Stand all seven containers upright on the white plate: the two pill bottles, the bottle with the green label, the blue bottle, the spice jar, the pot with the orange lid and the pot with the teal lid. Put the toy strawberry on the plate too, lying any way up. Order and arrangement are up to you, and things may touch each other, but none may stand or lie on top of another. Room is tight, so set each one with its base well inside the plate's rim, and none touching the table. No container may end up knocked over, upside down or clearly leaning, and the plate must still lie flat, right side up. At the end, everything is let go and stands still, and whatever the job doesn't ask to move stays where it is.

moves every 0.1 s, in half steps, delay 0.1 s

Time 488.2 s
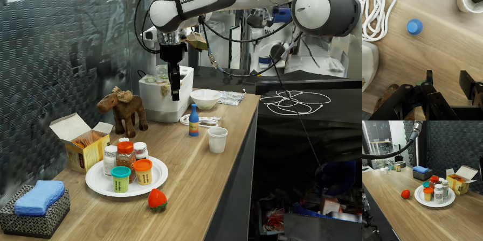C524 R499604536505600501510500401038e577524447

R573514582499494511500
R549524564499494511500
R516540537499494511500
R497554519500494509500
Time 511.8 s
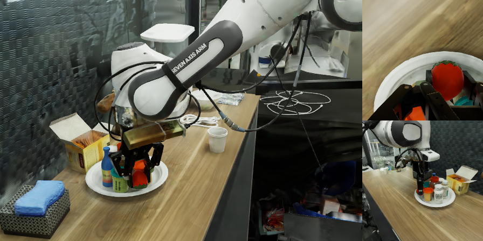C524 R472636459501600499414501449040e574518426

R499506502
hold
hold
hold
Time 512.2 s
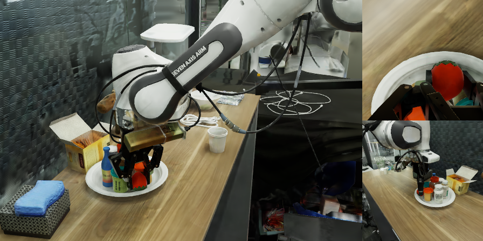C524 R472637459501600500414500448040e574518426

hold
hold
hold
R500498500500500500514
R500498500502500501512
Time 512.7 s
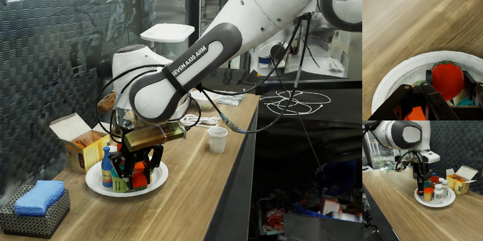C524 R472637459500600499414500448040e574518426

R500498500502500501512
R501498498500500500507
hold
hold
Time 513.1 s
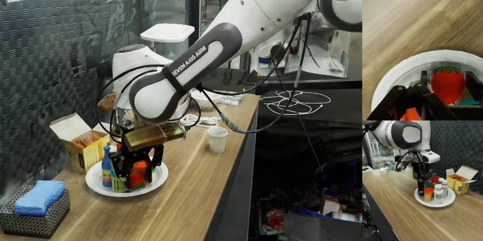C524 R472637459500600500414500448052e574518426

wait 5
R503474499
R503448499
R503402499
R504366497
R503340499
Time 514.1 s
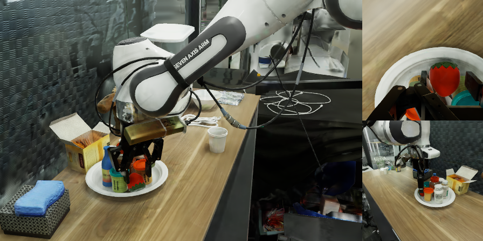C524 R472628459499600500414499448052e578516425

R503330499
R489340519
R477354542
R454390575
